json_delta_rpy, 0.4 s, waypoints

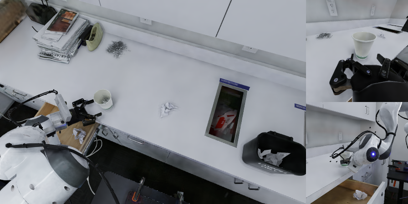R 470 432 49, 76 -56 -33, -59 -81 1, 88. Camera 220 33 867, 41 15 -90, 33 -95 -1

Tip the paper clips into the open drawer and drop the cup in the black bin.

{"arm": {"position": {"x": 52.7, "y": -31.0, "z": -24.7}, "rotation": {"roll": 1.4, "pitch": 0.1, "yaw": 1.7}}}
